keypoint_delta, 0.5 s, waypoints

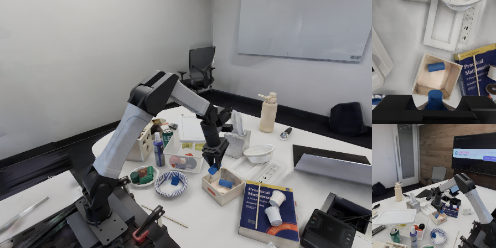R 97 527 663, 28 96 4, 79 -20 -58, 26. Camera 663, -2 44 90, 100 4 0

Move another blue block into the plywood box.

R534519494518497481501497496
